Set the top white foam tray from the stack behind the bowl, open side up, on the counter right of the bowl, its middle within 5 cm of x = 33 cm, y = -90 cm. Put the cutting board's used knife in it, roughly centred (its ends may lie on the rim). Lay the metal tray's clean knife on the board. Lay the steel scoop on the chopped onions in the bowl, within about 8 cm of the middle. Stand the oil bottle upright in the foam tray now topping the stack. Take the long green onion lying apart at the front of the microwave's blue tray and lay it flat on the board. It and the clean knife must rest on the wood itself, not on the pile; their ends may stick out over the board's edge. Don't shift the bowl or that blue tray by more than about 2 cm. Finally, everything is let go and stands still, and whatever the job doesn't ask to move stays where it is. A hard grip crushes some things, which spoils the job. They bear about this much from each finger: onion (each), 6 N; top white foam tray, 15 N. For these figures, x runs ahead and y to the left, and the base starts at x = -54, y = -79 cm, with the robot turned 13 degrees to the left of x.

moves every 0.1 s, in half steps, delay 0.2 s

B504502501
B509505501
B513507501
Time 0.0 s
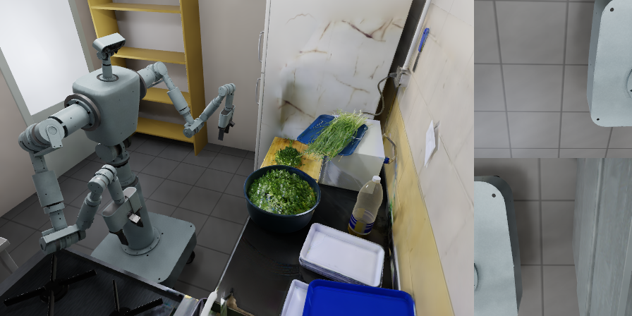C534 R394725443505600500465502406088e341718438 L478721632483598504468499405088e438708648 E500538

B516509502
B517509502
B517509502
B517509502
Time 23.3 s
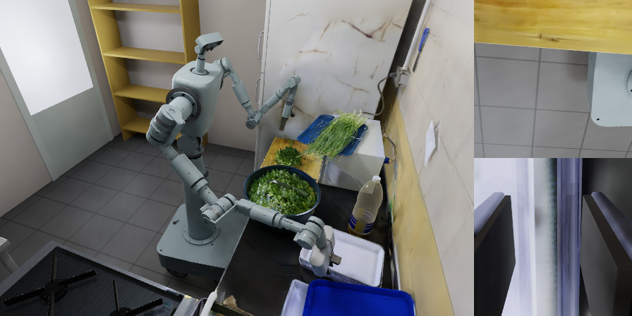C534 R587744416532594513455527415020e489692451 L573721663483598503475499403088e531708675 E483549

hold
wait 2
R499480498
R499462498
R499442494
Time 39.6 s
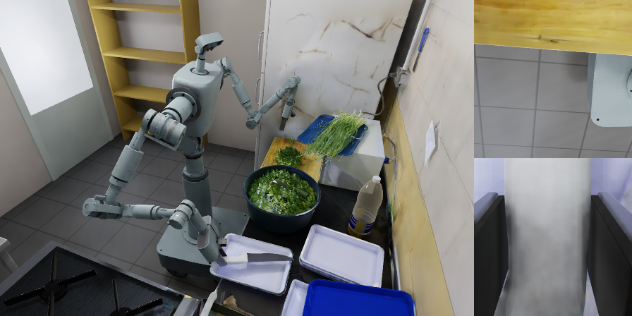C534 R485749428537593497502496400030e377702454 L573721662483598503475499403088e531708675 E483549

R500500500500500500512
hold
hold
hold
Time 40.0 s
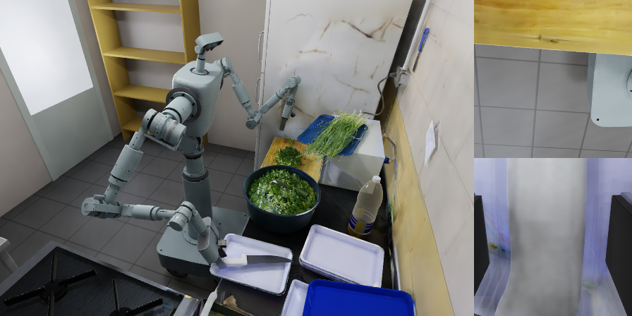C534 R485751429537593497502496400046e375702455 L573721662483598503475499403088e531708675 E483549

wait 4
R493480500
R486462499
R478444487505516504500
R472434477510532508500
R480440458512550509500
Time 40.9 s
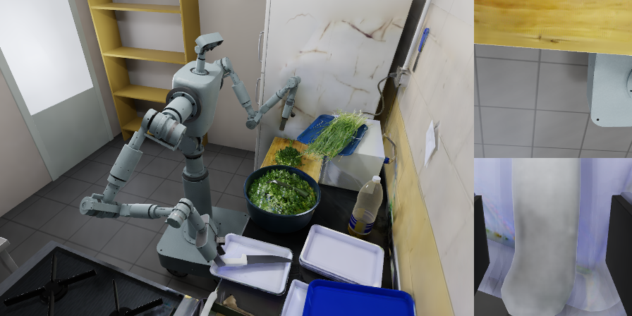C534 R482745429536593498500497400046e376701453 L573721662483598503475499403088e531708675 E483549

R485452446516564511500
R490464441514572512500
R493470437509574511500
R495474436503574510500
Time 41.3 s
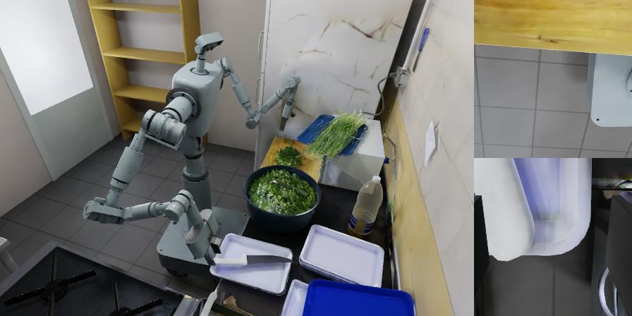C534 R478735422527596496467506406046e382701446 L573721662483598503475499403088e531708675 E483549

R493480437500576507500
R494482439495576503500
R494482439491576501500
R494484439487576498500
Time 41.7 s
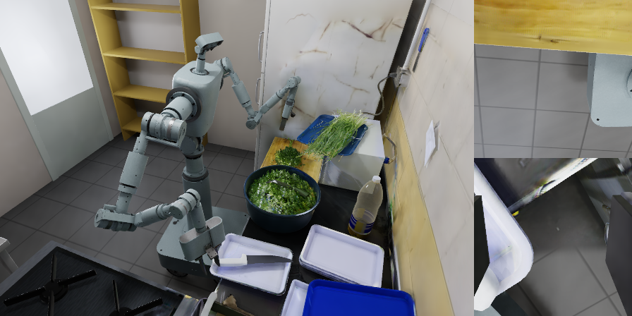C534 R475730406513598486416504446046e397703439 L573721662483598503475499403088e531708675 E483549

R494486439486576496500
R493488446484566493500
R496492454483558491500
R494496466487544494500
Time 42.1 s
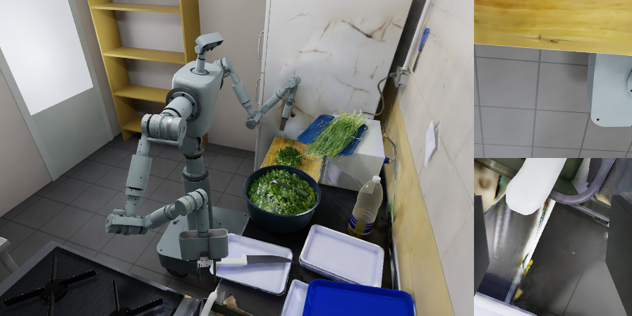C534 R473727393502596472400502500046e406705437 L573721662483598503475499403088e531708675 E483549

R497496476490530494500
R499496482492522495500
R499496487495516496500
R500498493497508499500
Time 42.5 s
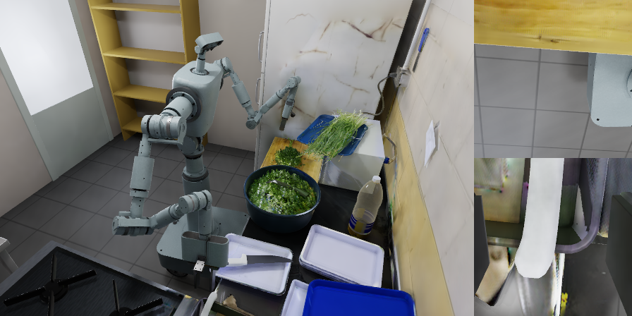C534 R471725386497593463405509530046e411708438 L573721662483598503475499403088e531708675 E483549

hold
hold
hold
hold
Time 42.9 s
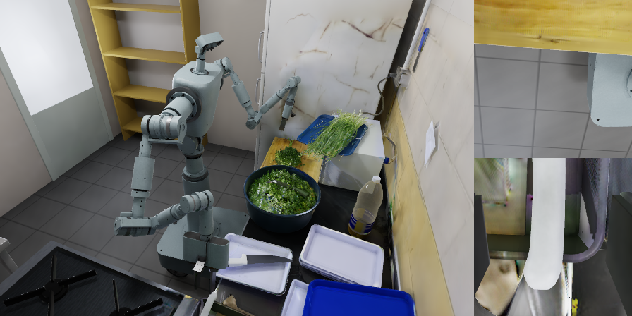C534 R471725385496592461407510534046e412708439 L573721662483598503475499403088e531708675 E483549

R503514501505500497500
R507526500510500494500
R511546503518500492500
R515560503523500491500
R511564503519502493500
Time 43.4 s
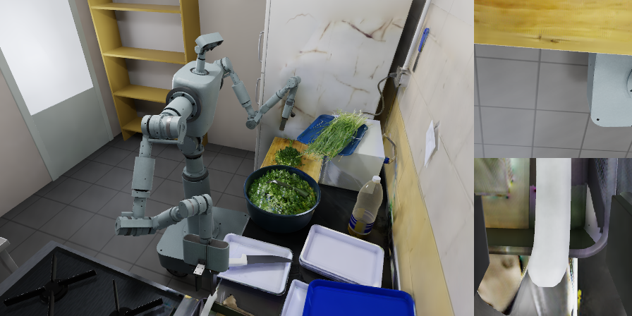C534 R473729385499594466407511535046e413709440 L573721662483598503475499403088e531708675 E483549

R509562504515502494500
R506552503510500497500
R502544503
R501532502
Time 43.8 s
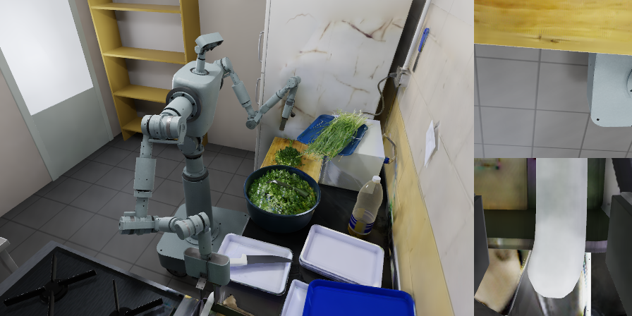C534 R475741385504598478408512537046e413712445 L573721662483598503475499403088e531708675 E483549

R499524503
R498514501502500499460
R500504500502500499460
R500500500500500500470
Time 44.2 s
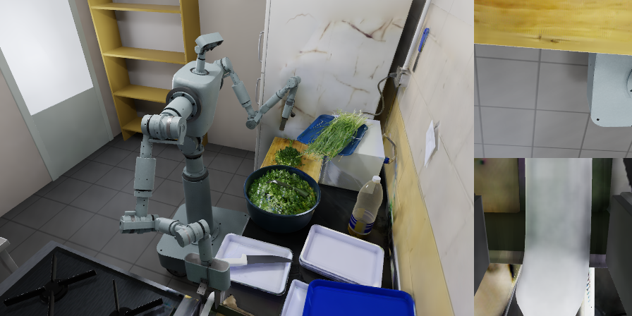C534 R475747385504598479408511537038e413714448 L573721662483598503475499403088e531708675 E483549

R501500502500500500477
R501498502500500500477
R500500500500500500477
hold
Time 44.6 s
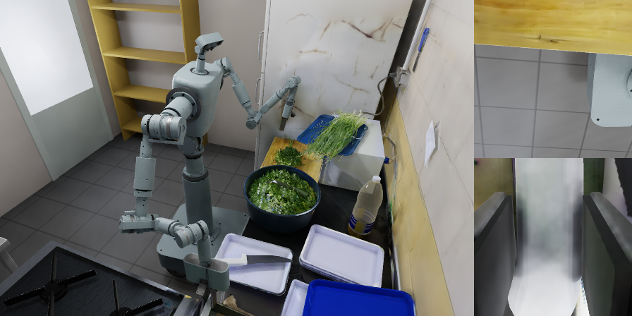C534 R475748385504598480408511537024e412714448 L573721662483598503475499403088e531708675 E483549

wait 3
R505482504
R508464509502498499490
R531448533501490495490
R551438551501484490490
R567444570500480488490
R575450583502478487490
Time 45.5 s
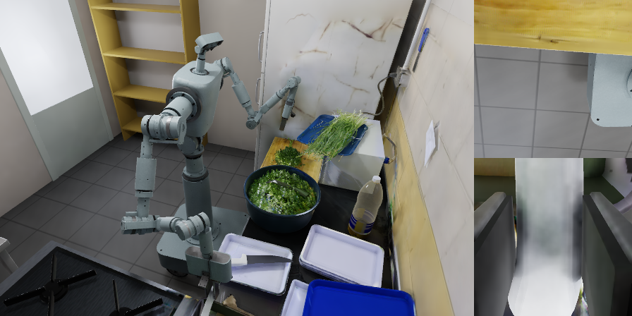C534 R479740391507598482407513534024e416713446 L573721662483598503475499403088e531708675 E483549

R580458592502476487490
R582462591502476487490
R579466595502476487490
R579468595499476487490
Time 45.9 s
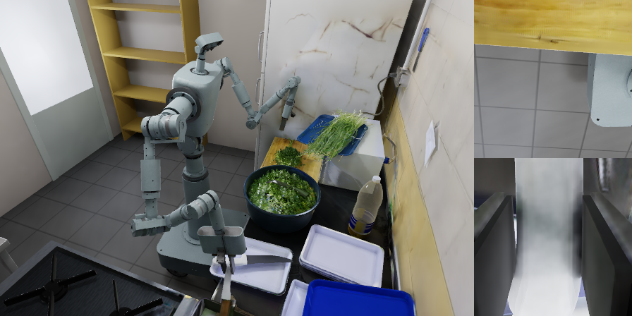C534 R494730408518597485404520518024e425715448 L573721662483598503475499403088e531708675 E483549

R577470599500474488490
R575472600500474488490
R574472601497474488490
R571472604498474489490
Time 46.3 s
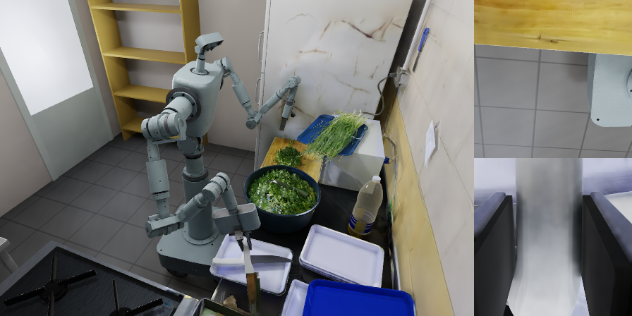C534 R510724428528595490404529501024e437717453 L573721662483598503475499403088e531708675 E483549

R569472605498474492490
R568472606497474490490
R566472607497474490490e557496526
R562474609498474492490e559492525
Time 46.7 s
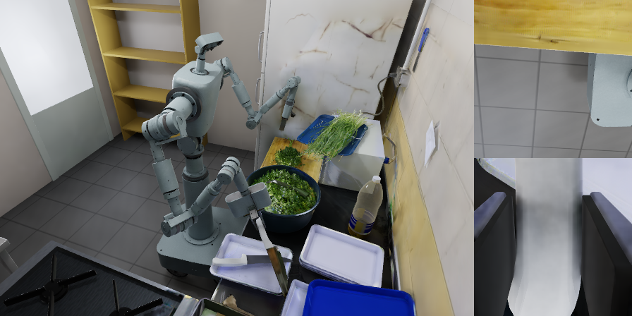C534 R524718450536593495408535483024e449718460 L573721662483598503475499403088e531708675 E483549

R559474611496474493490
R557474615496474493490
R554476615494474494490
R550480617494474494490
